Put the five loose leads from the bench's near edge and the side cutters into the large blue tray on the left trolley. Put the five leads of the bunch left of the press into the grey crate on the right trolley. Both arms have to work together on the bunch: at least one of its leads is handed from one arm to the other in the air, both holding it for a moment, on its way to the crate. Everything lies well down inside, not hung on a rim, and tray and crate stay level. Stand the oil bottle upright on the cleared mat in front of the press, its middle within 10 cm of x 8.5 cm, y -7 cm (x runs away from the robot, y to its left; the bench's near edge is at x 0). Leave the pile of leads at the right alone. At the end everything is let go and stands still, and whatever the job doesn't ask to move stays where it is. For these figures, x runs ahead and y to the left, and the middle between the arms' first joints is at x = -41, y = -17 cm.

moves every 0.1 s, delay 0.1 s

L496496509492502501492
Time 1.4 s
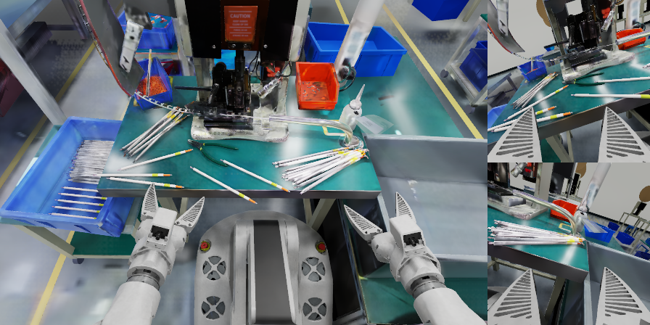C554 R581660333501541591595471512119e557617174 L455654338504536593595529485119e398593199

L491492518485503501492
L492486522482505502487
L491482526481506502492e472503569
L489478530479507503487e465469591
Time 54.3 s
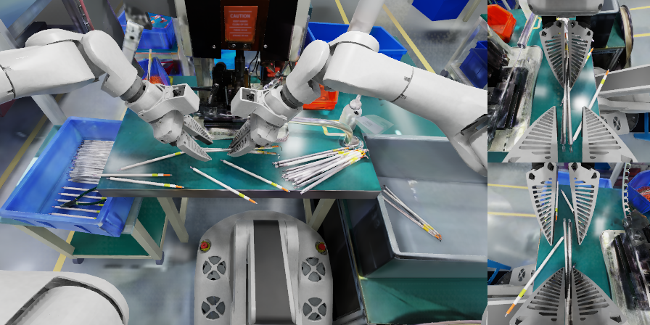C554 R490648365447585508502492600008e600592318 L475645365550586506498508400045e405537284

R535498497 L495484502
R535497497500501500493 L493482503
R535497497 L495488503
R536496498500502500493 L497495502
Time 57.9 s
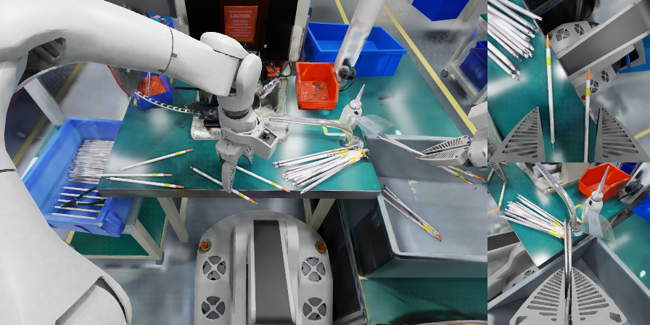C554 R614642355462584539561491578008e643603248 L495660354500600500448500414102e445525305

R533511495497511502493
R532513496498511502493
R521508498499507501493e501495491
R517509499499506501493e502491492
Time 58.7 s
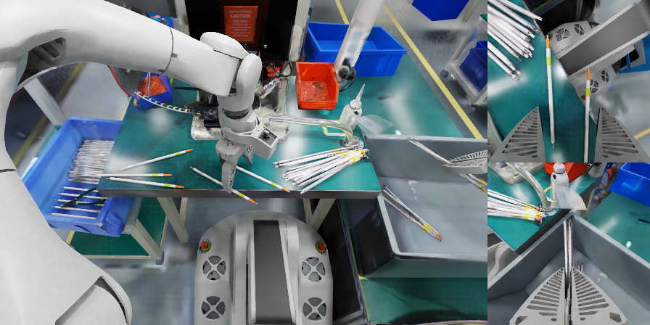C554 R635650353469585543578497562008e643603242 L495660354500600500448500414102e445525305

R507506501499503501493
R506506500499503501493e501494497
R505504501e501493497
R504508498498502500493
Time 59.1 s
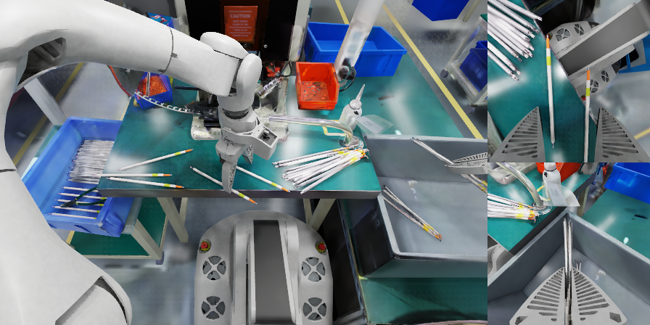C554 R638651354470585544581498559008e643602242 L495660354500600500448500414102e445525305

R503505499
R503504499499502501493
R503505499
R502504500
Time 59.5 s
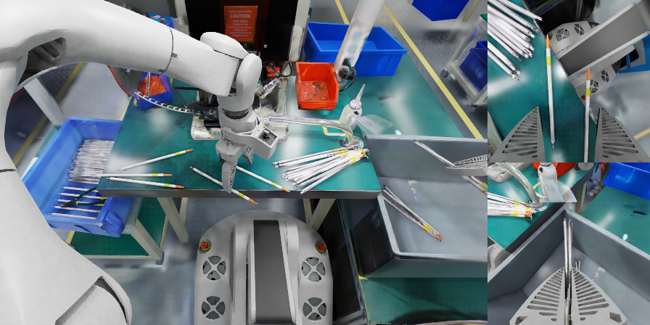C554 R639653353471585544582499557008e644601242 L495660354500600500448500414102e445525305

R501503500
hold
hold
hold
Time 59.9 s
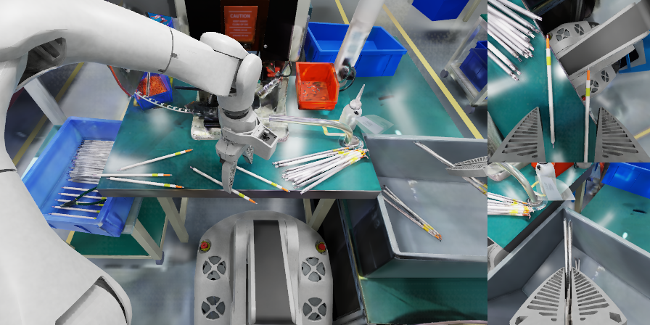C554 R640654353471585543583500556008e644601242 L495660354500600500448500414102e445525305

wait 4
L500502500
L500504500
L500504500
L500505499
L500506500
L499505500
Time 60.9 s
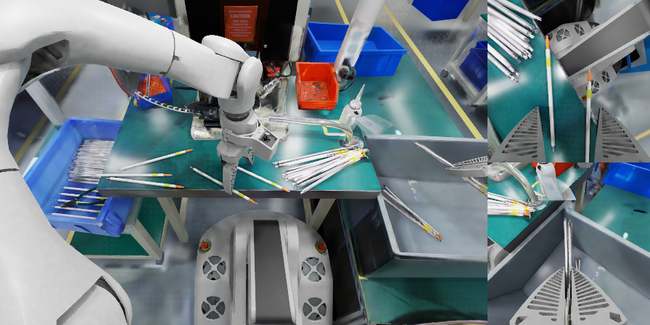C554 R640654353471585543583500557008e644601242 L496662354500600500448500415102e446525306

L498505501
L498505501
L498504501
L498504501
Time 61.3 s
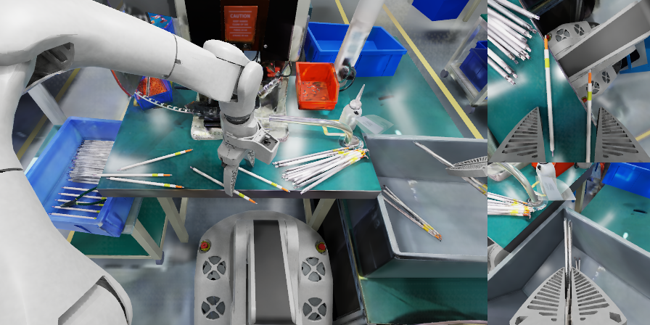C554 R640654353471585543582500557008e644601242 L496664353500600500448500415102e446526306

L498504501
L497504501
L497504501
L497504501
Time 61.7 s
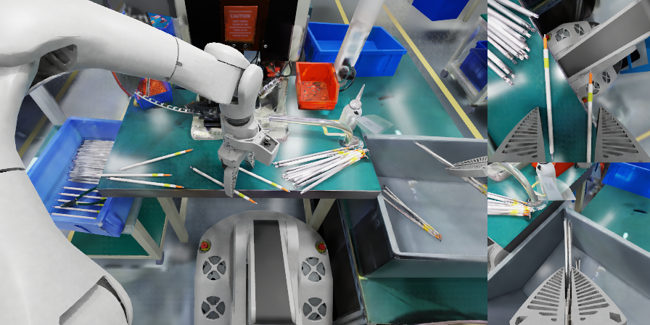C554 R640654353471585543582500557008e644601242 L496665353500600500448500415102e446527307

L497504501
L498504501
L498504501
L500500500500500500500
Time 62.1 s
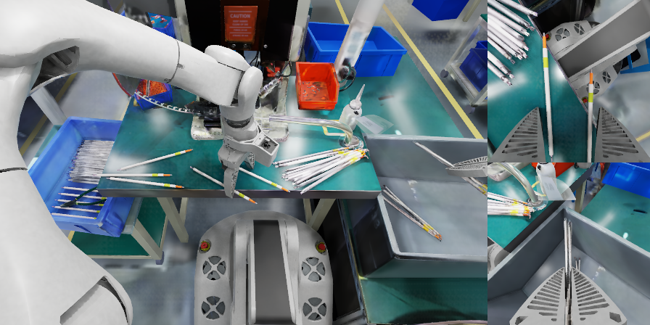C554 R640654353471585543582500557007e644601242 L496666353500600500448500415102e446527307

hold
L499499500
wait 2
L499498500
L499496500
L499496500500500500477
L500497500500500500477
L500498499500500500460
L500498500500500500460
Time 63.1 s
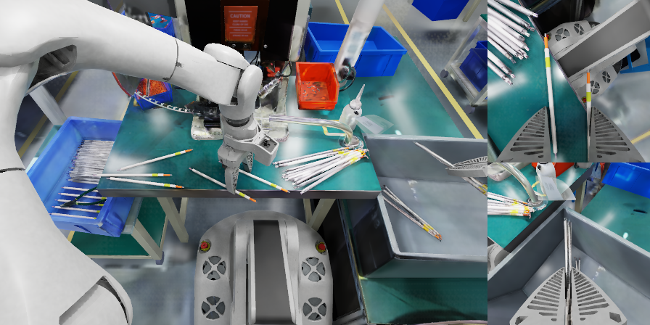C554 R640654353471585543582500557007e644601242 L496665353500600500448500415068e446527307

L500499500500500500460
L500499500500500500464
L500499501500499500476
L500499500500499500489
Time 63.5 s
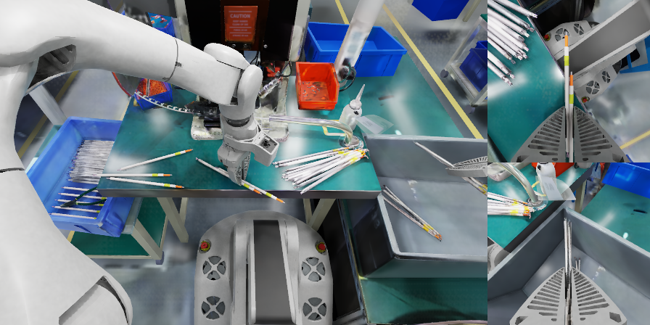C554 R640654353471585543582500557007e644601242 L496665353500600500447500415012e446527307

L500499500500500500489
L499500500500500500489
L500500500
hold
L500494500
L500488500
L501478500
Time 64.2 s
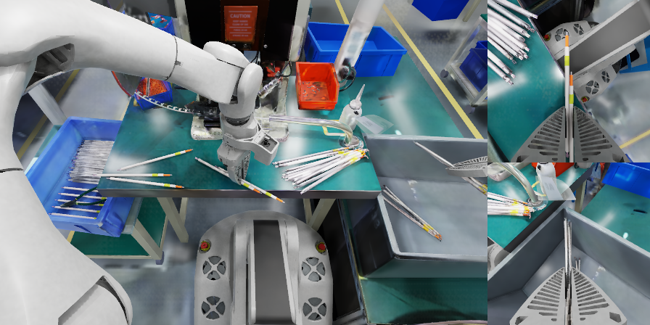C554 R640654353471585543582500557007e644601242 L496664353500600500447500415012e446526306

L501472500
L501481501
L501493502
hold
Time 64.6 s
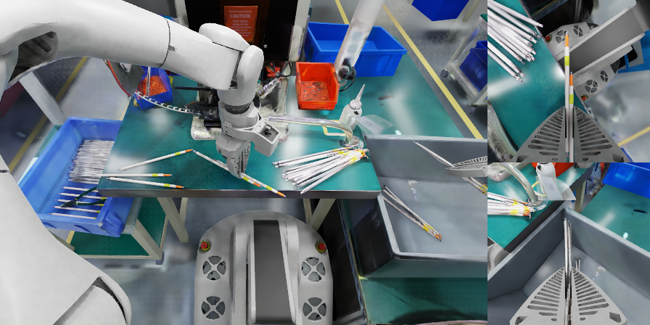C554 R640654353471585543582500557007e643601242 L495656353500600500447500415012e444523303

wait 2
R500514500 L487499499500495500490
R500528500 L473499499500490500490
R500534500 L465498501500487500490
R500533500 L465497501500487500490
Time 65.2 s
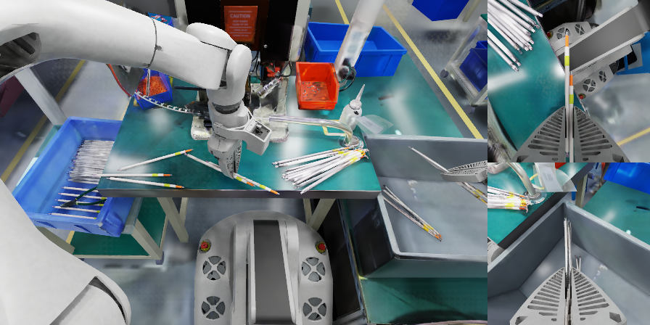C554 R640660353471585543582500557007e643603241 L490656353500600499453499412012e442522302

R500532501 L465497501501487500490
R500531502 L465498501501488500490e471505489
R500530503 L464498501500488500490e471507489
R500530503 L463499501500487500490
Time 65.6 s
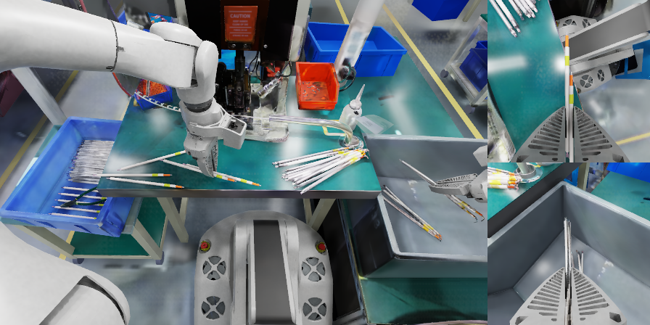C554 R640677353471586542582500557007e642607238 L474655353500600499471499404012e431523297

R501530503 L463498501501487500490
R501530504e494519500 L464497502501487500490
R501530504e493521502 L464497503501488500490
R500525508 L463497503501488501490
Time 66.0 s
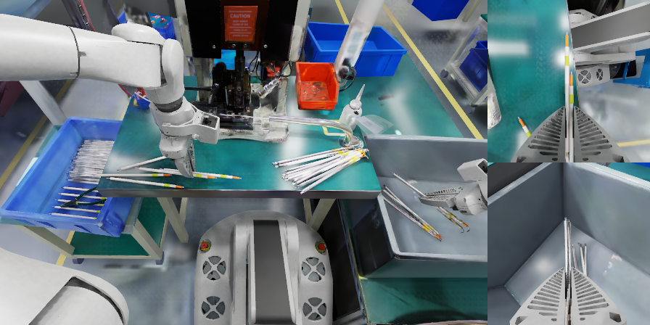C554 R640691351471586541582501557007e641611237 L462655353501600499487499401012e423524293

R502527507 L463496503501488501490
R502528506 L463496503501489500490e481507486
R501528506e491520505 L463497504501490500490e481508486
R501528507e489522505 L463498504501491500490
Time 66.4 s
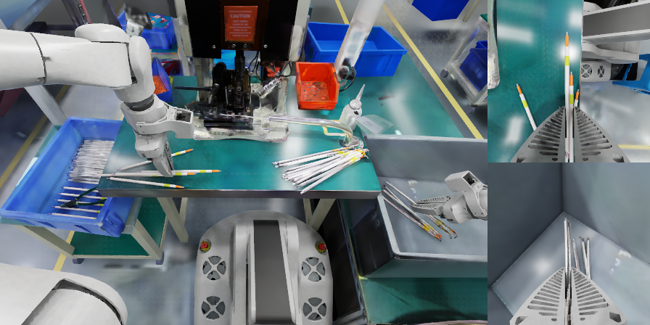C554 R640706352471586542582500557007e638618238 L446654353500600499504499400012e416526287

R499528508 L463498505502492501490
R501527508 L465497506502494501490
R502528507 L465497506502496500490
R501529507 L465498506502497500490e483511486
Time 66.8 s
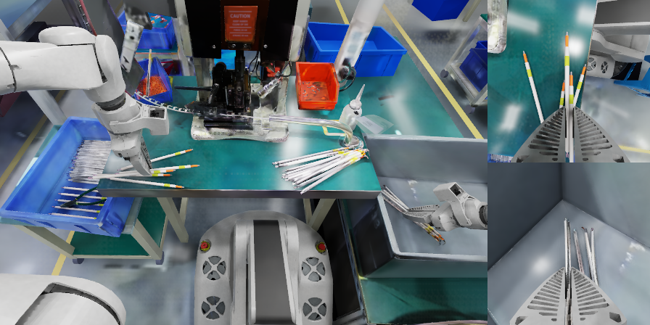C554 R639720352470586542582501557007e635625240 L431654354499600500514500401012e410529282

R501515507 L465498507503497500490e483513487
R501500508 L465500505502497500490
R501497505 L465498506502498500490
R502498504 L465498507502499501490
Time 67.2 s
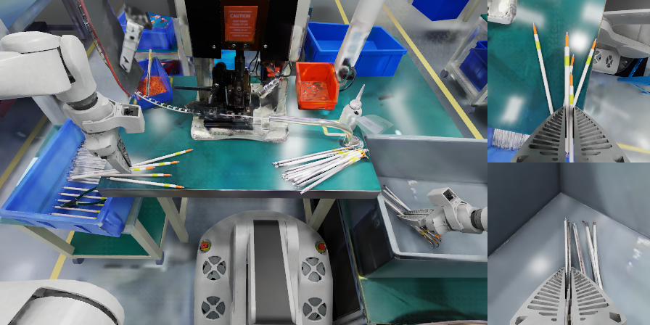C554 R639726352470585543583501556007e632628242 L416654356499600502518502402012e404533278

R502498503 L465498507502498501490
R501498503 L464499506502498501490e488514490
L464499506503498501490e488515490
L466501504502498500490
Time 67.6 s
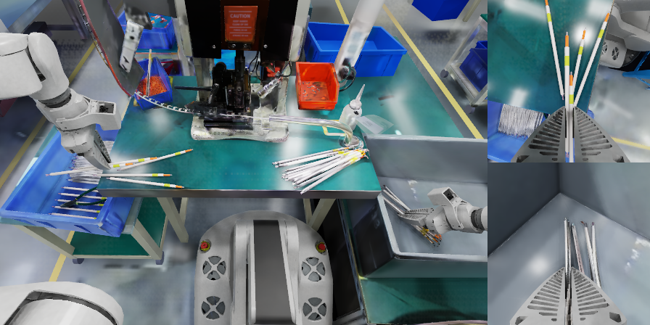C554 R640726353470585543583500556007e632628242 L402654358497600505520505402012e401536275

L465499505502498500490
L463500505502498501490
L463500504502498501490
L463500504501498501490
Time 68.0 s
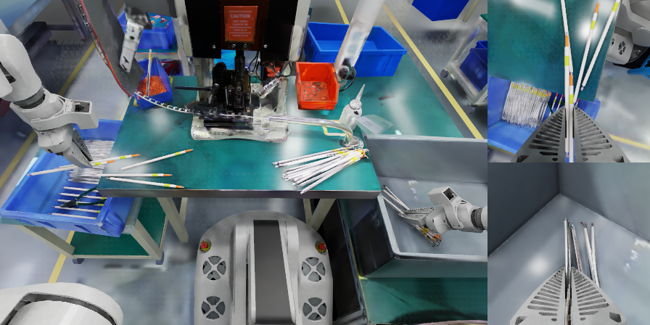C554 R640725353471585543583500556007e632628242 L388654360497600507523508403012e399540274

L463501504501498501490
L462502503501498501490e496511503
L463503503501498501490e497511504
L463507500501497500490
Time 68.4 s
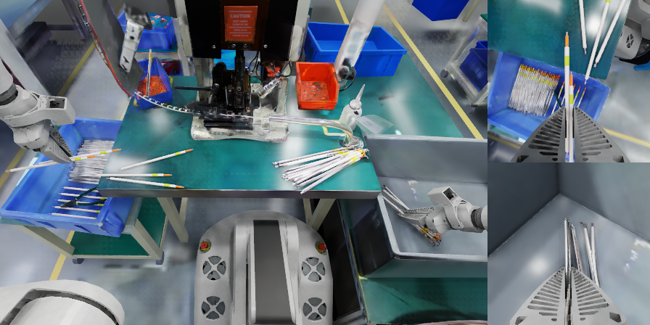C554 R640725353471585543583500556007e632628242 L376652363496599510525510404012e398542274

L464510501501498501490
L465513504502498501490
L470520504503497502490
L473526503503497502490
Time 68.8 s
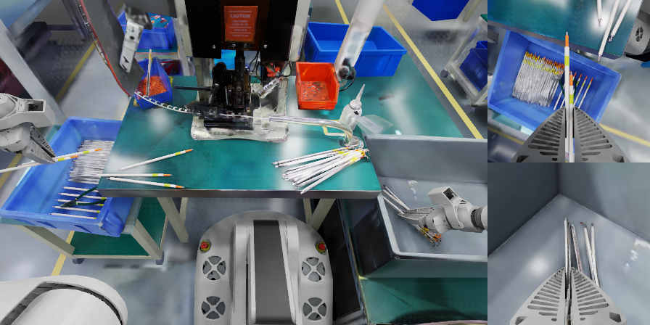C554 R640725353471585543583500556007e632628242 L360656365495599513529514405012e398547279

L481531503503498501490
L486536503503498501490
L493538503503498501490
L497538502503498501490
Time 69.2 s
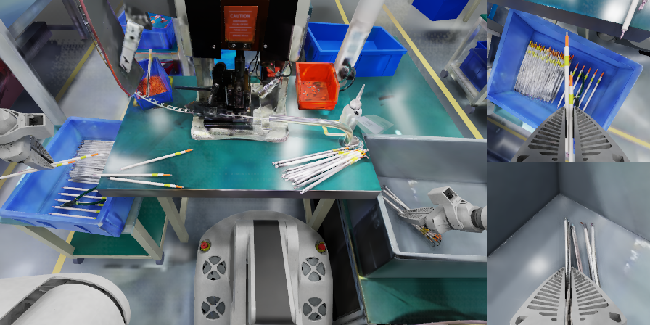C554 R640725353471585543583500556007e632628242 L353668368492598518531520407012e397552281

L500539502503498501490
L500539502503497501490e495518500
L500539501503497502490e496519501
L498543496502498502490
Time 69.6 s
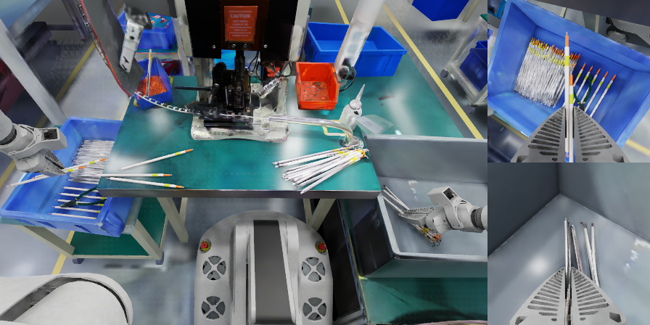C554 R640725353471585543583500556007e632628242 L353681371491596525534526410012e396558283

L499541499502498502490
L500540500502498501490
L499540500502498502490
L499539500502499502490
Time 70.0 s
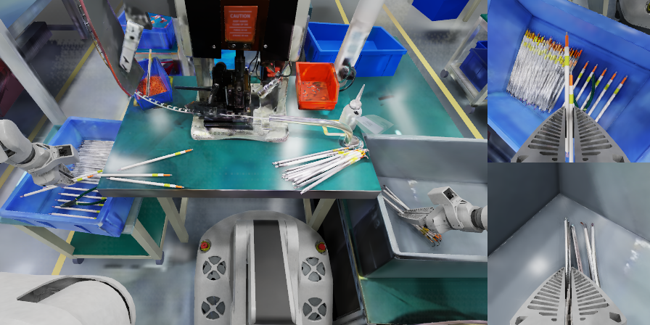C554 R640725353471585543583500556007e632628242 L353696372488595529536531412012e396564286

L499525498
L499523497501499501490
L500522503
L500524500501499501490
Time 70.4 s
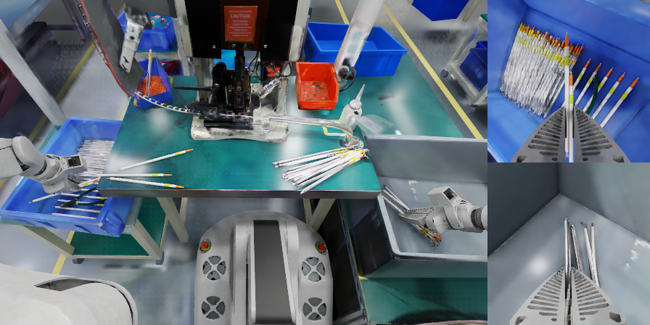C554 R640725353471585543583500557007e632628242 L352706373486594532537535414012e398569289

L500516499
L501513498501500501490
L500511502
L502512501
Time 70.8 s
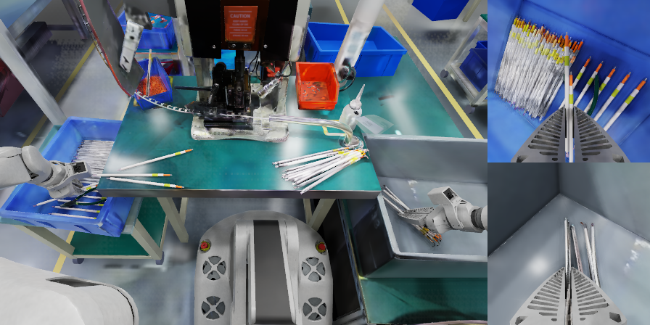C554 R640725353471585543583500557007e632628242 L352712373485593533538537415012e399573292

L501510501501500500490
L501509500
L500507500e504503507
L500506501e505503507
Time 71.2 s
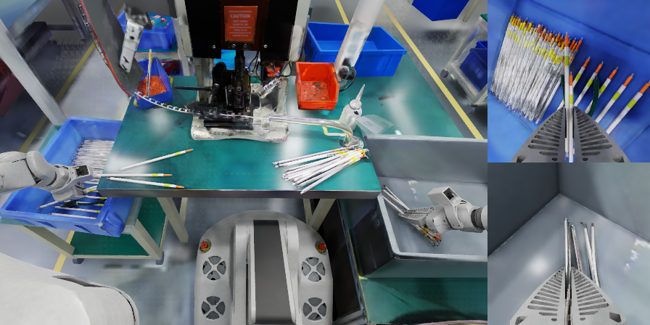C554 R640725353471585543583500557007e632628242 L352716373485593534538537415012e400575293

L501504505501500501490
L501506502
L500505499
L500503500
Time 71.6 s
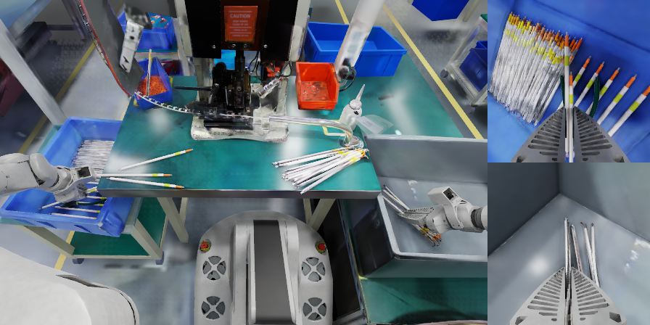C554 R640725353471585543583500557007e632628242 L352718374484592535538538416012e401577295

hold
hold
hold
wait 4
R500500500500501501532 L499500500500500500524
